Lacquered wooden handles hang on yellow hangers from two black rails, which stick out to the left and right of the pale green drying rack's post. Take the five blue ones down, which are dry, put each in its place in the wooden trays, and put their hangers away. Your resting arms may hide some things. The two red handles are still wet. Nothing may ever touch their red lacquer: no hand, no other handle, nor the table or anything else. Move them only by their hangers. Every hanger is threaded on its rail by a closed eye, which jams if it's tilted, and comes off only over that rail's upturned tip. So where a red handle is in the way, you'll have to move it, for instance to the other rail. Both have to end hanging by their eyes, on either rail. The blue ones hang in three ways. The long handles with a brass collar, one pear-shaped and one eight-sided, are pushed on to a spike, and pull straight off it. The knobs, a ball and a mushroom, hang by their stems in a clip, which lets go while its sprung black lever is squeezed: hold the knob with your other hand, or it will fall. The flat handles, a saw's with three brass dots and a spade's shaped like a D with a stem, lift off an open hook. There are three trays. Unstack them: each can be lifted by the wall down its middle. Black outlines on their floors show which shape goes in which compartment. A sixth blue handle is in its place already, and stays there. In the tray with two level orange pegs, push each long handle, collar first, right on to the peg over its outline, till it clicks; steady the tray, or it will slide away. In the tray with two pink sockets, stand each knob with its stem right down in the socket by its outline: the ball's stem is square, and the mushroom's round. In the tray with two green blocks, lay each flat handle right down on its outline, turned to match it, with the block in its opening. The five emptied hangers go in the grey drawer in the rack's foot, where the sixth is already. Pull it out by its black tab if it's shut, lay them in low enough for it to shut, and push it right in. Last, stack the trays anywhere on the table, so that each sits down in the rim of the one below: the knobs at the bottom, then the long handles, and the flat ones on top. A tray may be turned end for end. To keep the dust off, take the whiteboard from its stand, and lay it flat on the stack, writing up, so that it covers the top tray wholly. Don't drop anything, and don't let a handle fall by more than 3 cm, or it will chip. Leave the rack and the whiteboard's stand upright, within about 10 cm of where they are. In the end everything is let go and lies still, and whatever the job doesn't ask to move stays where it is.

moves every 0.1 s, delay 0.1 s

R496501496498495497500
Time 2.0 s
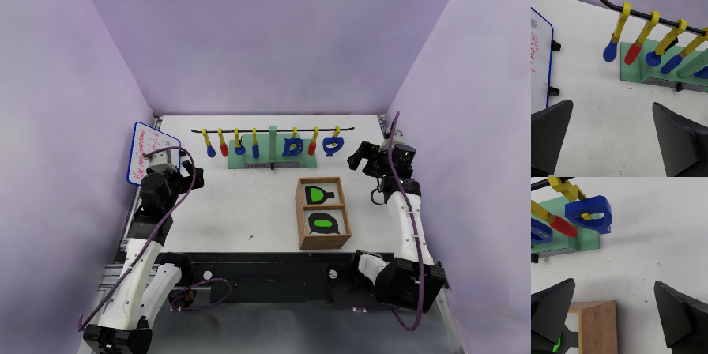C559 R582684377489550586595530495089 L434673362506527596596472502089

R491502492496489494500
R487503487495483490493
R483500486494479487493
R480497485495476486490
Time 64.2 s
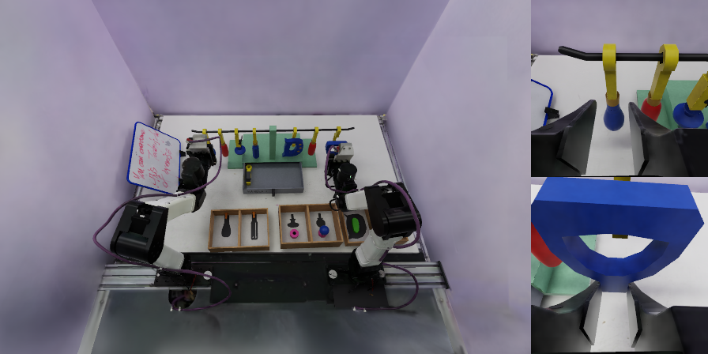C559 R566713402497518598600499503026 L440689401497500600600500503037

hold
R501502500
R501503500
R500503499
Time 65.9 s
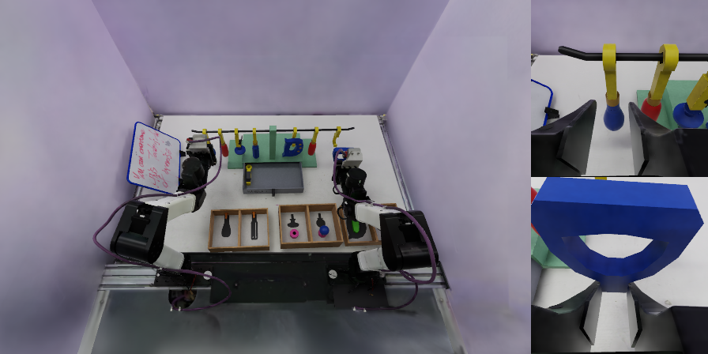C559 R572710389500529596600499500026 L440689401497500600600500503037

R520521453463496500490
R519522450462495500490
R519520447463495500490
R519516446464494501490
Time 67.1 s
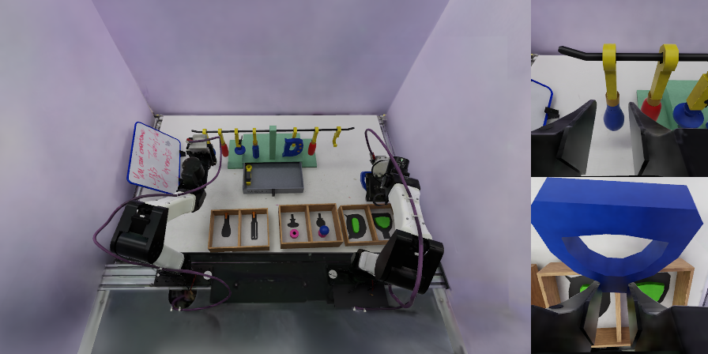C559 R598715354503590542600497500026 L440689401497500600600500503037

R517500440466495503490
R517499440466496503490
R517497440467496503490
R510496452474496503490
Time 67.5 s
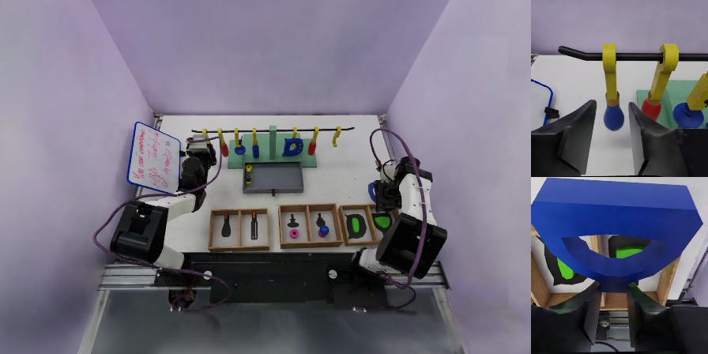C559 R604716344502598520600498502026 L440689401497500600600500503037

R509495456476496503490
R507494460478496503490
R508493462479497503490
R506493465481498503490
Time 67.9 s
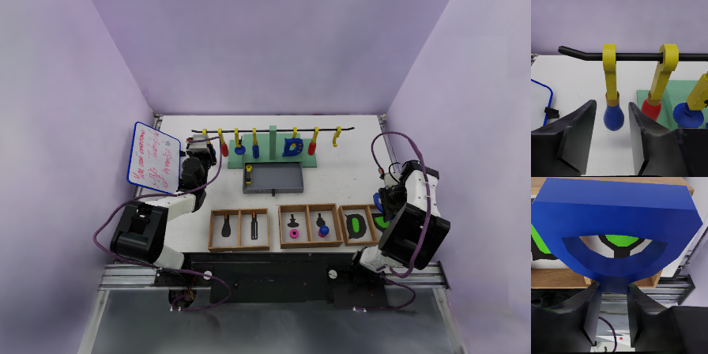C559 R610717334503600499600497504026 L440689401497500600600500503037

R502496471485498504490
R499499476488498504490
R497501480490498504490
R496503481490499504490
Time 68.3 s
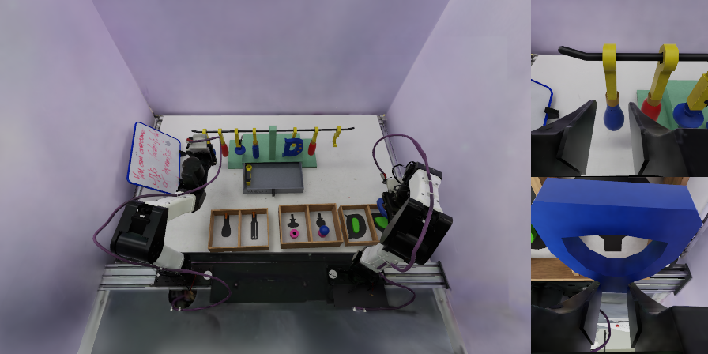C559 R613718330504599491600497504026 L440689401497500600600500503037

R495505481491499505490
R494507480490499505490
R494507481491499505490
R494504483492499504490
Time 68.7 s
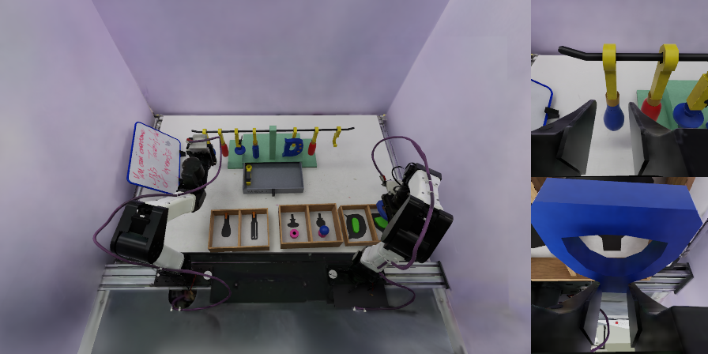C559 R614719328503599487600497505026 L440689401497500600600500503037

R494501485493499504490
R494499485493499504490
R494498485493499504490
R494498485493499505490
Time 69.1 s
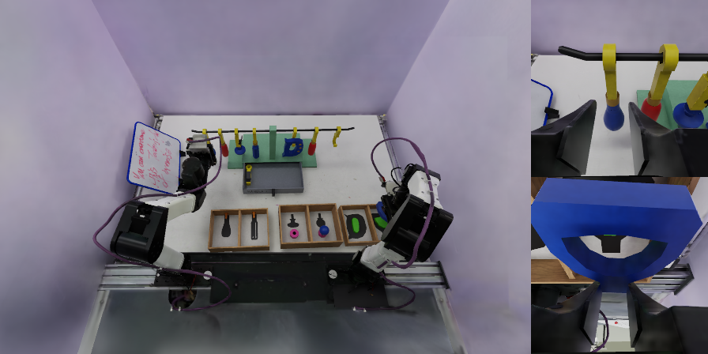C559 R614720328504599487600497505026 L440689401497500600600500503037

R493498485493499505490
R494498486494500504490
R493498488495500504490
R494497490496500503490
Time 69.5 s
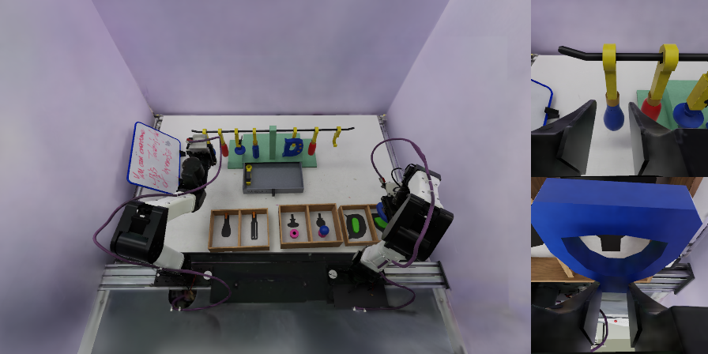C559 R614721327503599485600498506026 L440689401497500600600500503037

R495498492497500502490
R497499495
R498500498
hold
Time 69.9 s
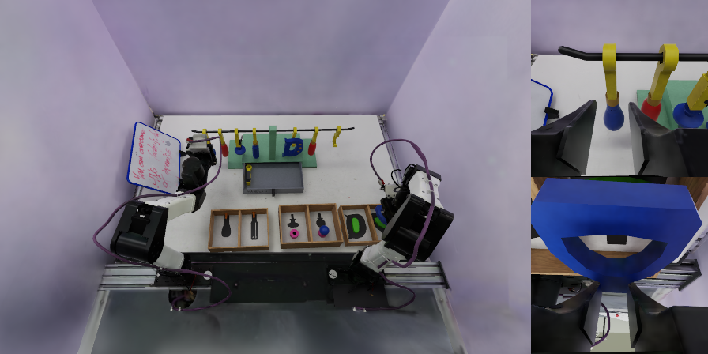C559 R612720325500598481600501506026 L440689401497500600600500503037

hold
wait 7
R501507500
R502514500
R502515500501499500490
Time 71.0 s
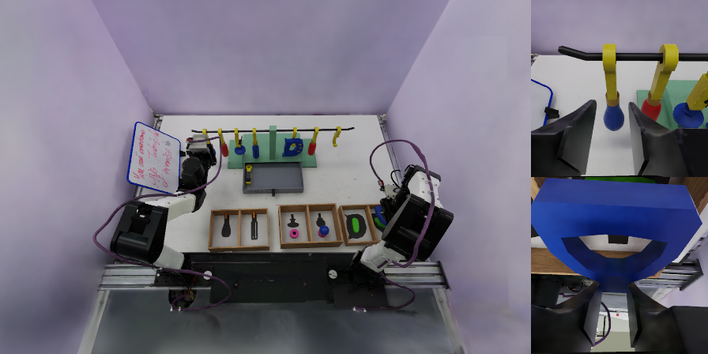C559 R612721324500598481600501506026 L440689401497500600600500503037

R504515502
R505514504503499499490
R505514504
R505513503
